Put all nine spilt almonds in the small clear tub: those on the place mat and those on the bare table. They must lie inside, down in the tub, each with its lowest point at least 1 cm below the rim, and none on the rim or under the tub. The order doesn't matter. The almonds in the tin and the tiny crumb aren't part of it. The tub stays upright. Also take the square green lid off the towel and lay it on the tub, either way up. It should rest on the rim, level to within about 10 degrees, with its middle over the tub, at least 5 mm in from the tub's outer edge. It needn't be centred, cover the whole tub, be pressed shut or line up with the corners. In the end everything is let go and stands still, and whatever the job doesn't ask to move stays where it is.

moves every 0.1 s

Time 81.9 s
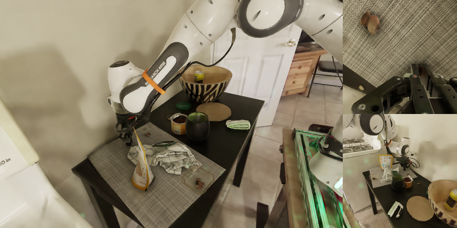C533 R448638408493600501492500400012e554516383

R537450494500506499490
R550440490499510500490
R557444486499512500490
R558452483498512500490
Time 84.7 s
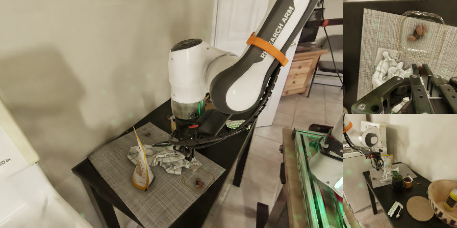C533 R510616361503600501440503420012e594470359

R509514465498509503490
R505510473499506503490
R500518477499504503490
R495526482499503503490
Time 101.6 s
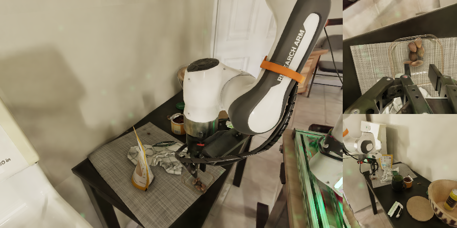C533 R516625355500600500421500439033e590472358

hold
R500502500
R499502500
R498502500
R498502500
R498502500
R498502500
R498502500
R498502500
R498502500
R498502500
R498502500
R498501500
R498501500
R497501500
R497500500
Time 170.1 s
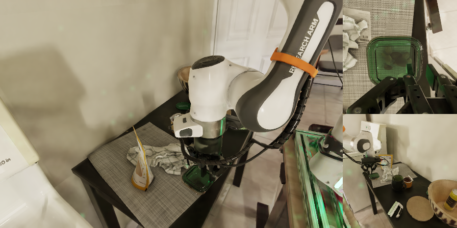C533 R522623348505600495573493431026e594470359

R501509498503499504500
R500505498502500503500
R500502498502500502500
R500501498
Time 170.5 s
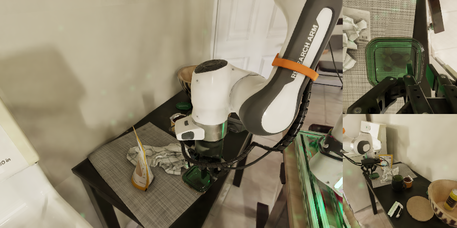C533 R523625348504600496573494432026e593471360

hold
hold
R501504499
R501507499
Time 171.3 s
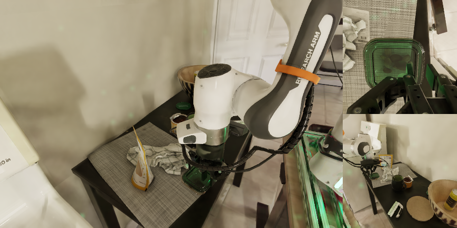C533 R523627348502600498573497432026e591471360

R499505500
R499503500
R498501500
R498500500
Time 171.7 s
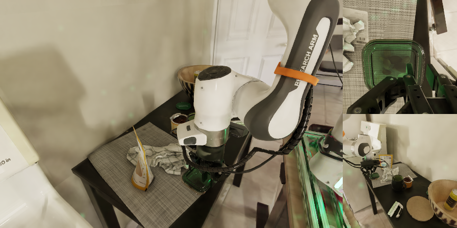C533 R523628348502600498573497432026e590472361

R498500500500500501474
R498500500500500501474
R499500500500500500477
R500500500500500500487
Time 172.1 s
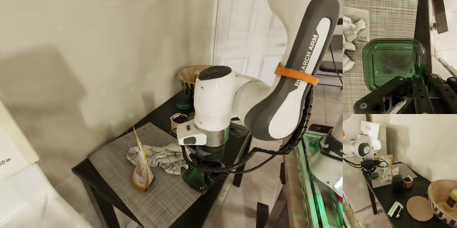C533 R523628348502600498573497432003e590472361

R500500500500500500494
hold
hold
R500494500
R500488500
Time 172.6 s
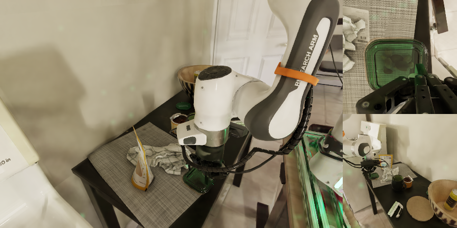C533 R523628348502600498573497432000e591472361

R500474500500500500526
R500460501500500500526
R501463503501499499523
R503470506501499499514
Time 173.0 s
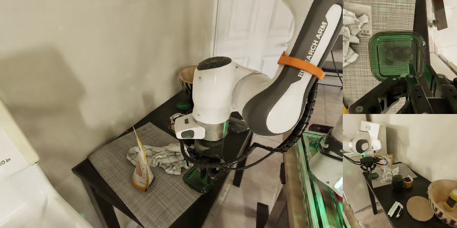C533 R521623347501600497572497431021e595470358

R506481506501498499505
R508490505
R509494504
R509496504
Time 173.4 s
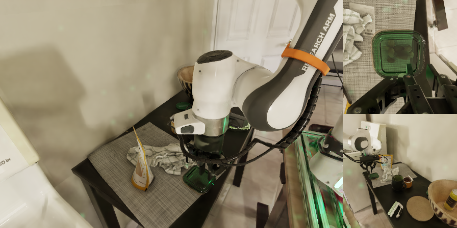C533 R521619347501600498573498431026e598468357

R507495504
R505495503
R503496501
R501498500
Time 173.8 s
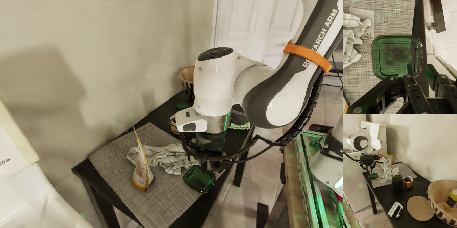C533 R523618348502600498573497432026e600468356

hold
hold
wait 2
R500510499
R500517498498500501500
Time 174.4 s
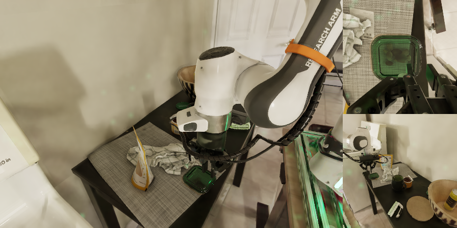C533 R523618348502600498573497432026e600468356

R500522498
R498525498498499502500
R497524498498499502500
R495521498498499502500
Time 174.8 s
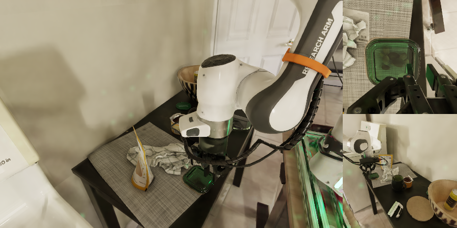C533 R525623348502600496574496433026e597469358

R495516498
R494512498
R494508499
R493507500
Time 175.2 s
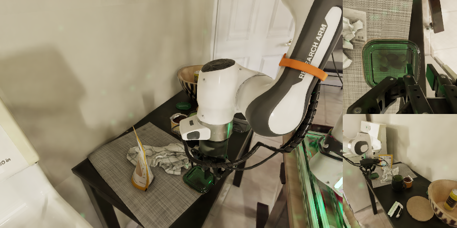C533 R525624348502600495575495433026e595470359

R493506500
R493506500
R495509499
R496511498
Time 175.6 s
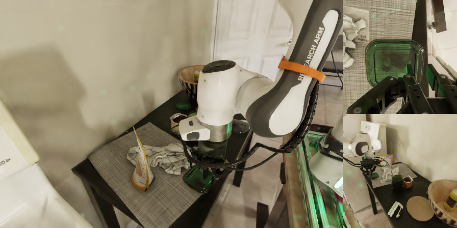C533 R524625348501600496575497434026e594470360

R497509497
R497508497
R497508497
R496505497
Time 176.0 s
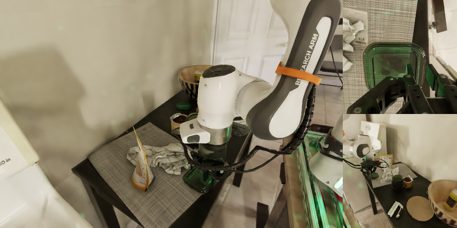C533 R524628348500600495575497434026e591471361

R496503496
R496501496
R496501496
R497501496
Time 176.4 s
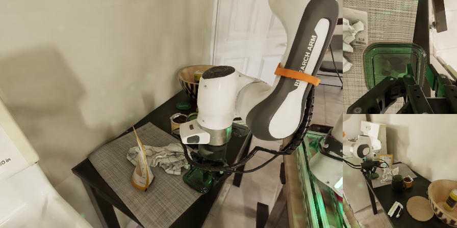C533 R524629349500600495575497434026e590472362

R497501496500501500474
R497501496500500500474
R498501497500500500477
R499501499500500500487
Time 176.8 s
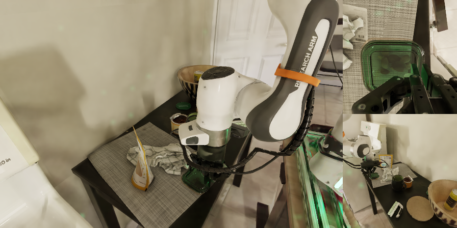C533 R523629348500600496575497433012e590472361

R500501500500500500489
R500501500500500500489
R500493500500500500489
R500485500
R500468500
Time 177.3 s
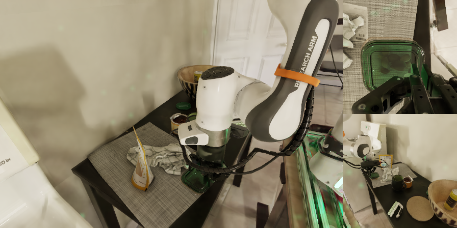C533 R522628347500600495574497433012e591472361

R502451501
R504454505
R507463508
R510477509
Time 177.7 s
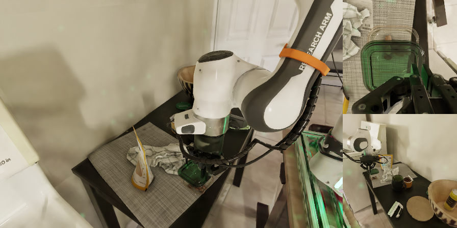C533 R520619346499600495574497432012e598469357

R512488508
R513493507
R513494506
R510493506
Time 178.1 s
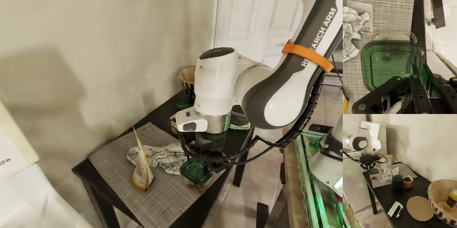C533 R522618347500600495574497433012e600468356

R506493504
R503495502
R501497500
hold
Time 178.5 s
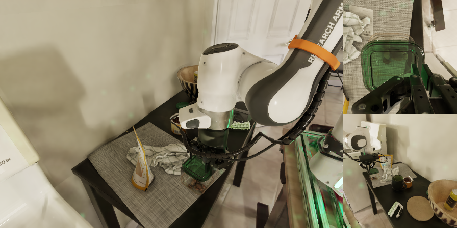C533 R523616348500600496575497433012e603467354

hold
R499502499
R499502499
R499502499
R499502499
R498502499
R498502499
R498502499
R498502499
R498502499
R498501500
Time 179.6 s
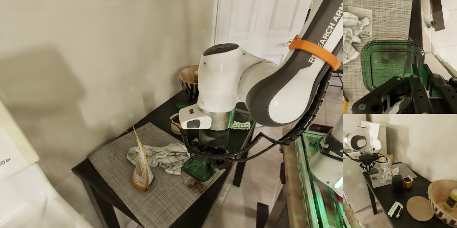C533 R524616348500600496574497433012e603467354

R497501500
R497500500
R497500500
R498500500
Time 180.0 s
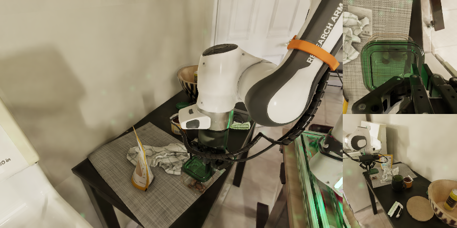C533 R524616348500600496574497433012e603467354

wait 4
R498509501500500499490
R497516501501500498490
R495521501
R495522500500502497490
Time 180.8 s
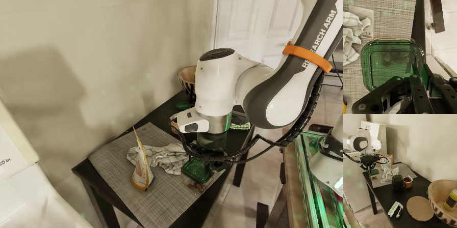C533 R523620348502600496575496435012e599468357

R495520498500503497490
R495515498500503498490
R496509498
R497505497
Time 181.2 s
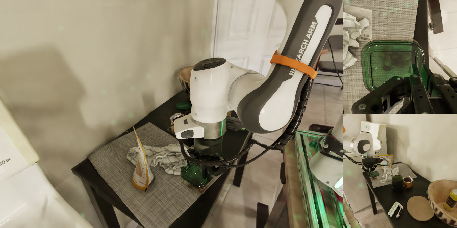C533 R522624349504600495575494434012e593470360

R498501497
R499500498
R499502498
R500506498
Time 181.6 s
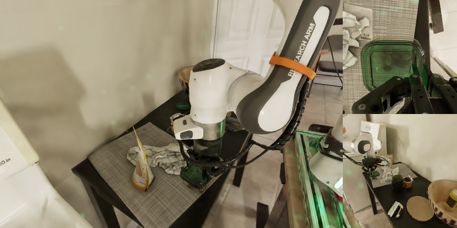C533 R522624349504600495575494434012e593471361

R500506498
R500509498
R500510498
R500507498
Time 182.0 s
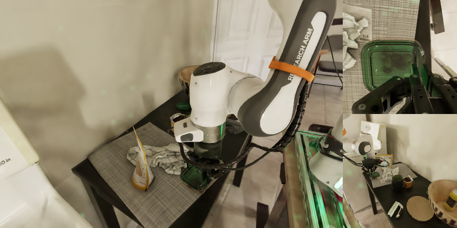C533 R522627349504600496574494433012e591472362

R500505498
R499502498501501500517
R499500498501501500517
R499500498501501500516
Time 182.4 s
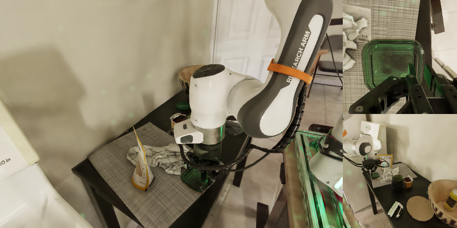C533 R522628348504600496574494433024e590472362

R500500498501501500508
hold
hold
hold
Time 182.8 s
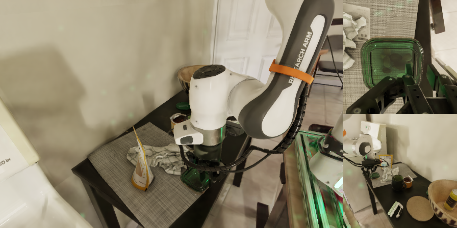C533 R522628348504600496574495433028e590472362

R500490501
R500480501
R501458501
R503437501
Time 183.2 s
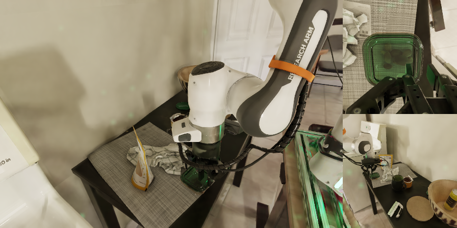C533 R520624347504600495573494432028e593471360

R505421504
R507413506
R510434506
R512458503
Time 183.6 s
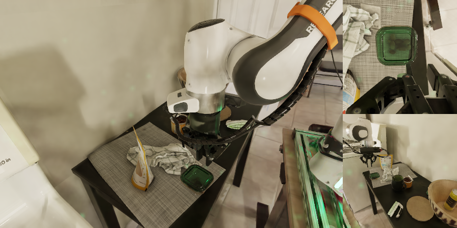C533 R519603348503600497572496431028e609466351

R513481500
R513495498498498498500
R512501498498498498500
R511501498498498498500
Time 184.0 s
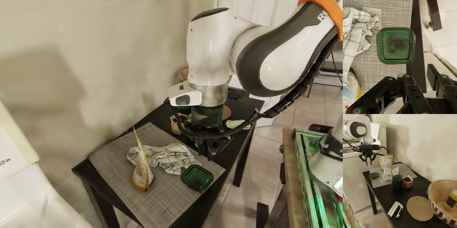C533 R520600348503600497573496431028e614465349

R508499499
R505498500
R503497501
R502497502
